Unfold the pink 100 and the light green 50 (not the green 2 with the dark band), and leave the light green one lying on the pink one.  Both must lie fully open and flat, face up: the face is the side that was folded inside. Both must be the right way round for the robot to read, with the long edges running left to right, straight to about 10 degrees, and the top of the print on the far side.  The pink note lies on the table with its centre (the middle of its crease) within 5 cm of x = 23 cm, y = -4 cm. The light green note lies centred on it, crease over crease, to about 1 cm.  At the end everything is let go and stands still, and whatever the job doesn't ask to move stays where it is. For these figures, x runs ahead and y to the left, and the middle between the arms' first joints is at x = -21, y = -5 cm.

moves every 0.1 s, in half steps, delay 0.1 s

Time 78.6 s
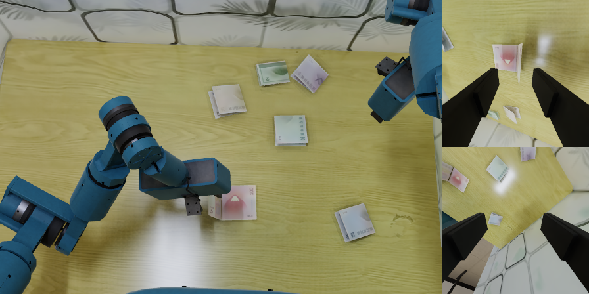C574 R578739338498600499573502568068e561619281 L497782306530596501405530496041e431767285

L504526499500500498491
L504528499500500498492
L504526499
L504526499498502498491
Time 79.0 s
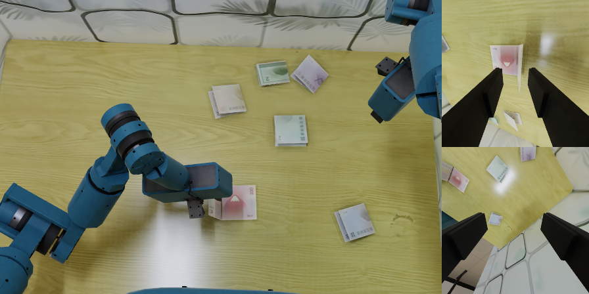C574 R578739338498600499573502568068e561619281 L498788305531595501405531497031e429770282

L504528499500502498491
L502526498
L500514498500500500476
L500504500498500500477
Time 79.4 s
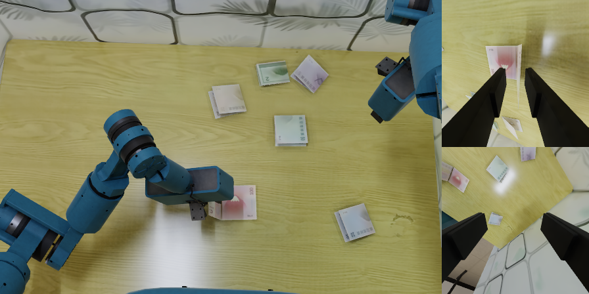C574 R578739338498600499573502568068e561619281 L499793305532595501405532498017e427772279

L500500500500500500489
hold
hold
hold
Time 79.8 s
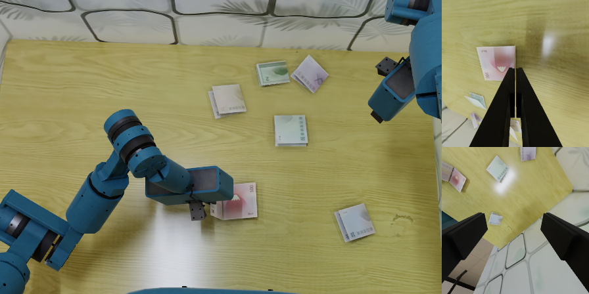C574 R578739338498600499573502568068e561619281 L499794305532595500405532498001e427772279

L502478502
L500454502
L500446510
L504446515
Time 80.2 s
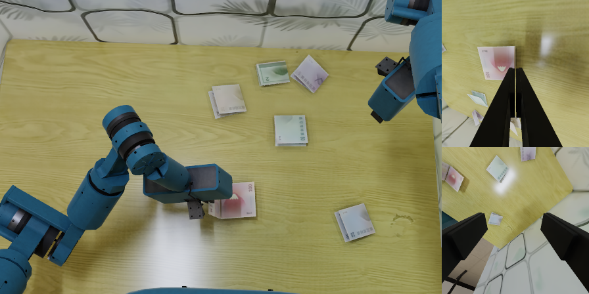C574 R578739338498600499573502568068e561619281 L498789306531595500405531498001e428770282

L504446525
L503446533e510462550
L501448541e505458554
L500448547
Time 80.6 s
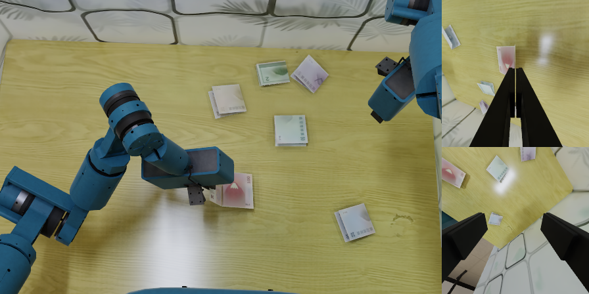C574 R578739338498600499573502568068e561619281 L499778311532595500405532498001e432763290

L501470529
L501492508
hold
hold
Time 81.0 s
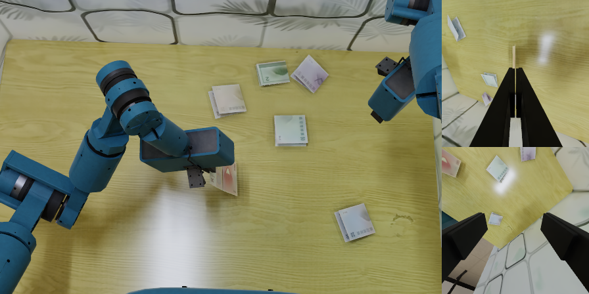C574 R578739338498600499573502568068e561619281 L499772316532595501405532497001e433758296

hold
hold
L504500511
L511504522500502500499
L512504526
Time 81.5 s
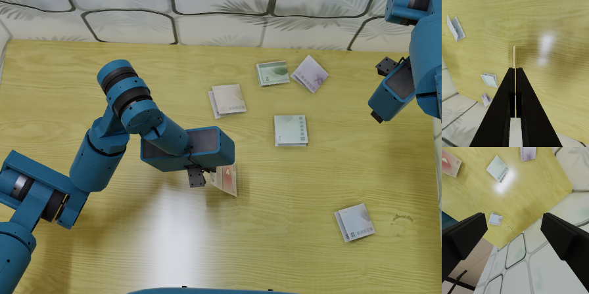C574 R578739338498600499573502568068e561619281 L500773317532595500405532498001e433758296

L510504526500502502499
L510504524
L506502515
L506502515500502502499e491486517
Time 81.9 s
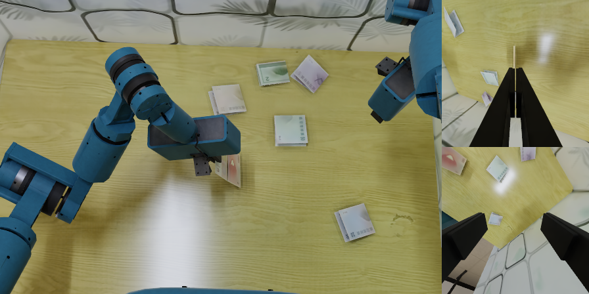C574 R578739338498600499573502568068e561619281 L502773322531595500405531499001e433755299

L509504522e492482521
L510504526500504502499
L510504526
L510504526
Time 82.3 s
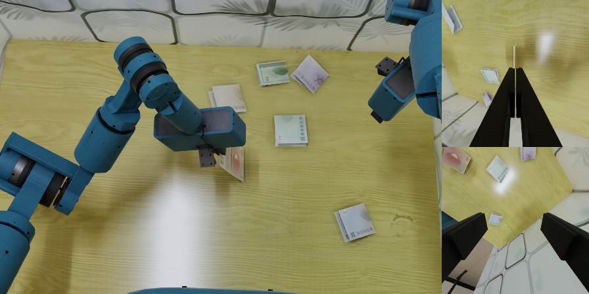C574 R578739338498600499573502568068e561619281 L504774327530595499405530501001e433753302

L505504517
L506502515
L509504522500502502499
L510504526e499480518
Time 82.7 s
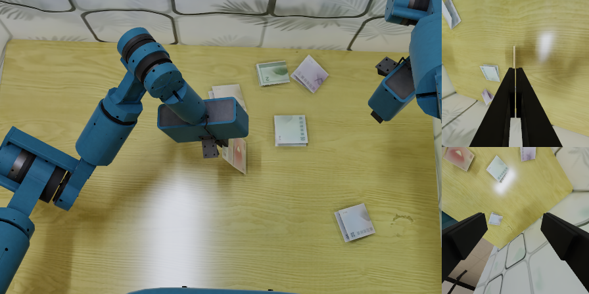C574 R578739338498600499573502568068e561619281 L505775331530595498405530501001e433750303

L512504526500502502499e497480520
L510504526
L506502515
L495510505
